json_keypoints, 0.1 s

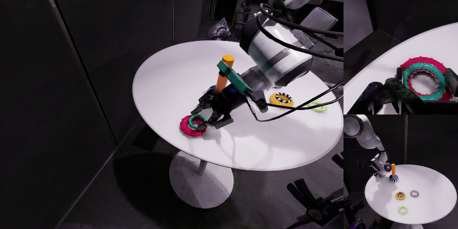R 571 291 48, 13 80 -58, 98 -17 -1, 63. Camera 274 526 464, 62 -29 -73, -42 -91 1
{"arm": {"points": [554.6, 194.5, 117.5, 529.7, 298.0, 48.3, 611.7, 283.7, 47.4]}}

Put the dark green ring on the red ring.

{"arm": {"points": [561.0, 201.7, 116.5, 545.9, 303.7, 47.0, 609.9, 292.5, 47.0]}}
